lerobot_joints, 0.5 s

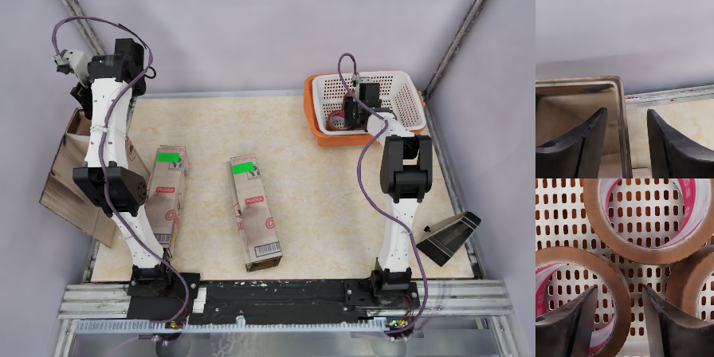R joints 4 128 97 -12 0 -1, 579 -268 49, 72 5 -69, 7 -100 0, 41. L joints 4 111 130 -88 -66 -68, 370 474 330, 8 92 -38, 100 -9 -1, 36. Camera -176 -26 961, 49 5 -87, 5 -100 -3
{"right_j1.pos": 4.0, "right_j2.pos": 127.6, "right_j3.pos": 97.0, "right_j4.pos": -11.8, "right_j5.pos": 0.2, "right_j6.pos": -0.7, "right_grip.pos": 47, "left_j1.pos": 3.7, "left_j2.pos": 110.9, "left_j3.pos": 129.8, "left_j4.pos": -88.3, "left_j5.pos": -66.3, "left_j6.pos": -68.0, "left_grip.pos": 42}

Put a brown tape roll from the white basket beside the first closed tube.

{"right_j1.pos": 3.9, "right_j2.pos": 127.6, "right_j3.pos": 97.3, "right_j4.pos": -11.6, "right_j5.pos": -0.2, "right_j6.pos": -0.6, "right_grip.pos": 46, "left_j1.pos": 3.7, "left_j2.pos": 110.6, "left_j3.pos": 129.8, "left_j4.pos": -88.4, "left_j5.pos": -66.3, "left_j6.pos": -68.3, "left_grip.pos": 41}
